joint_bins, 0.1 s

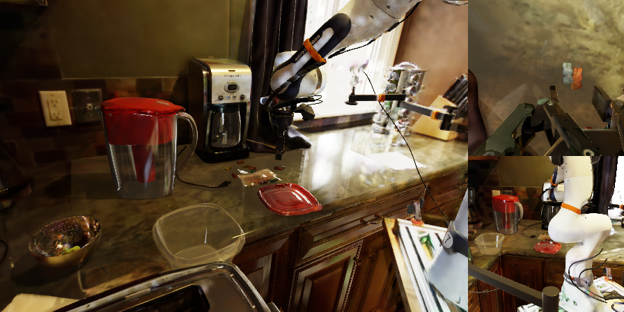R joints -19 14 -13 -123 3 137 -43, 481 -303 56, -2 -2 -100, -16 99 -2, 45. Camera 345 594 409, 30 -88 -38, -94 -34 4

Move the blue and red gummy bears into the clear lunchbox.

129 128 127 128 128 128 128 127
